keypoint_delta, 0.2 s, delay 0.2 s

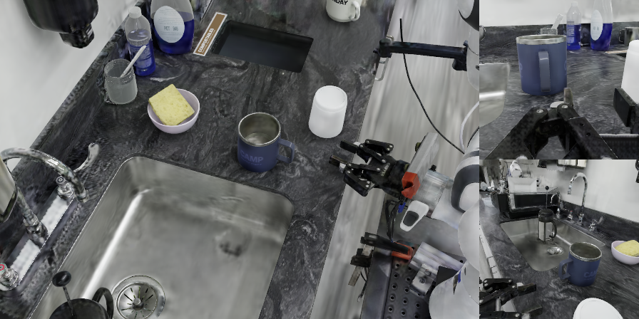R 211 891 707, -85 2 53, 53 3 85, 48. Camera 942, 0 79 61, 100 0 0

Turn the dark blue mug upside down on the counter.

R453506486492496469483493484
